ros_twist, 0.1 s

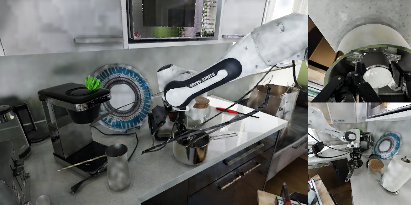R 506 -170 99, -24 -13 -96, 53 -85 -2, 49. Camera 321 526 559, 40 -84 -37, -90 -43 -1

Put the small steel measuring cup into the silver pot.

twist: {linear: {x: 0.000, y: 0.001, z: -0.005}, angular: {x: 0.00, y: 0.00, z: 0.00}}
gripper: {position: 0.009}
